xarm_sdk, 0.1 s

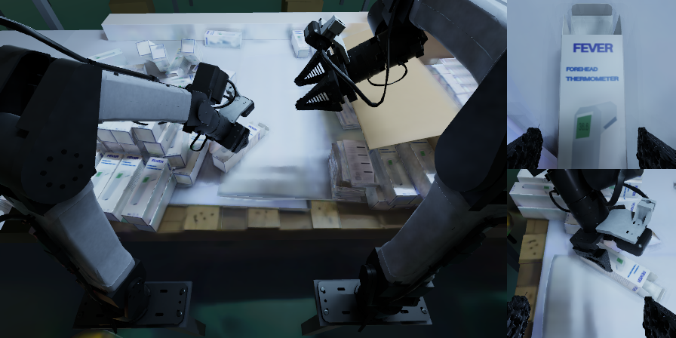R 324 -98 249, 7 82 -57, 100 -9 -1, 74. L 388 41 58, 44 -36 -82, -64 -77 0, 63. Camera -80 -2 546, 60 0 -80, -1 -100 0
right.set_servo_cartesian([323.6, -98.3, 249.3, -179.1, -55.1, 84.2])
right.set_gripper_position(670)
left.set_servo_cartesian([387.6, 40.9, 57.6, -179.9, -34.7, -39.7])
left.set_gripper_position(568)

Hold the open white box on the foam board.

right.set_gripper_position(667)
left.set_servo_cartesian([386.9, 39.1, 32.2, -179.7, -34.9, -39.7])
left.set_gripper_position(535)
